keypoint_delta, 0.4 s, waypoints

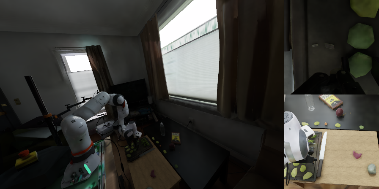R -217 826 796, -2 100 -3, -43 2 90, 29. Camera 885, -4 22 97, 98 18 0

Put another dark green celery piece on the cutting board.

R504502504491502530517500478
